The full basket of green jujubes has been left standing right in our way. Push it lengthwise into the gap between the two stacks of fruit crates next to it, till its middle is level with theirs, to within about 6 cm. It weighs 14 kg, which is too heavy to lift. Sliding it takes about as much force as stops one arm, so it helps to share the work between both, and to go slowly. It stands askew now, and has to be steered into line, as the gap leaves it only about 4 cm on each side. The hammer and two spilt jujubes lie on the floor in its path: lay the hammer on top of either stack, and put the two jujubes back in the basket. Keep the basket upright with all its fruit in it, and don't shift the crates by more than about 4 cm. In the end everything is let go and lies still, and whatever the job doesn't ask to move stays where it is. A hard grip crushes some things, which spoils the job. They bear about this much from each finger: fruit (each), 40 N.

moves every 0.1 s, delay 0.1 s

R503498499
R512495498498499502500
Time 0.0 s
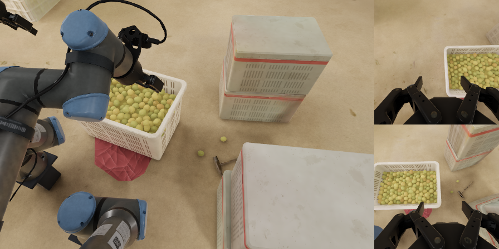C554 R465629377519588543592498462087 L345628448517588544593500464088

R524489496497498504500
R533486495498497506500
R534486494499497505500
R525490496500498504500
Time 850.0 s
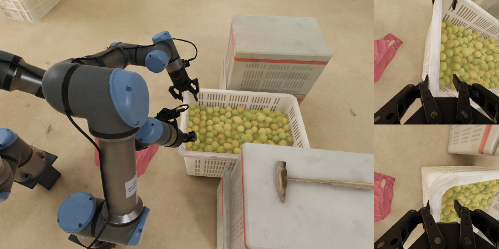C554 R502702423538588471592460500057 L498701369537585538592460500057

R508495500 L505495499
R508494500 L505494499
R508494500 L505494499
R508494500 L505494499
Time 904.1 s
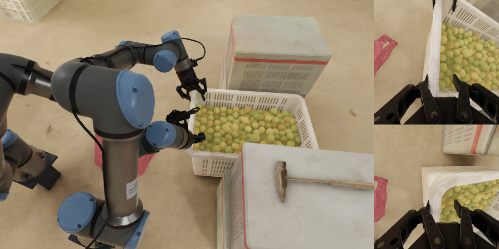C554 R510701423538588470592460500057 L506701370535583542592461500057

R508496499 L504493498
R509496499 L504493498
R509495499 L504493498
R509495499 L505492498
R509495498 L505492498
R509495498 L505492498
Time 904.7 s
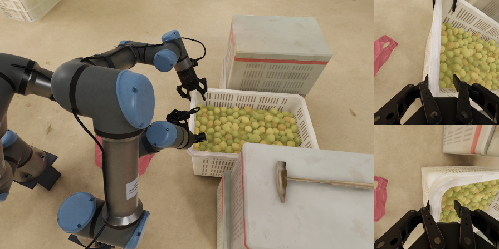C554 R511701423538588470592460500057 L507701370535583543592462500057

R508495498 L504492498
R509495498 L504492498
R508495498 L505492498
R509495498 L505492498
R509496498 L505493498
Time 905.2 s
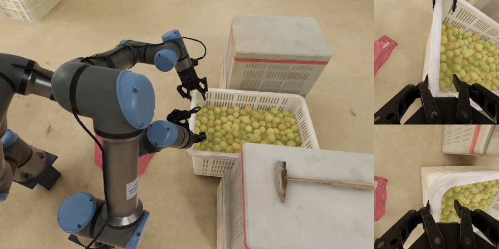C554 R511701423538588470592460500057 L507700370535584543592462500057

R509496498 L505493498
R508497498 L504494498
R509497499 L504494498
R509497499 L505494498
R509497499 L505494498
R509497498 L505494498
R509497498 L505494498
R509497498 L505494498
R509497499 L505494498
R509497499 L505494498
R509497498 L505494498
R509497498 L505494498
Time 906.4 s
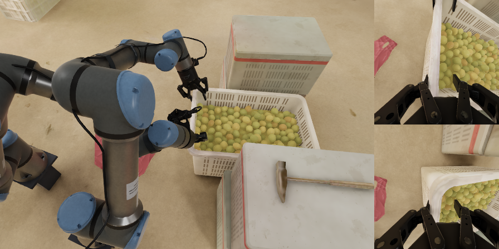C554 R512700423538588470592460500057 L508700370535583543592462500057

R510497498 L506494498
R510496499 L505493499
R509497499 L505494498
R509496499 L505494499
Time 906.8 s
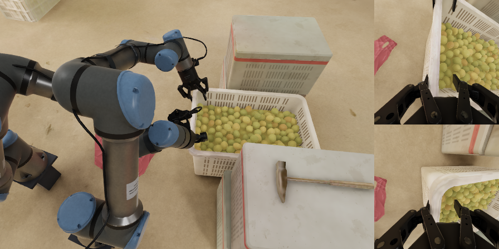C554 R512700423538588470592460500057 L508700370535583543592462500057

R509497498 L505494498
R509497498 L505494498
R509497498 L505494498
R509497499 L505494498
R509497499 L505494498
R509497499 L505494498
R509497498 L505494498
R509497498 L505494498
R509498498 L505495498
R500500500500500500500 L500500500500500500500
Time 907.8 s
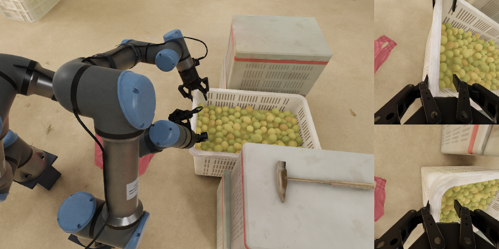C554 R513700423538588470592460500057 L509700370535584543592462500057

R500500500 L500500500
R495500500 L497501501
R499498499 L493500500
R497500499 L494499500
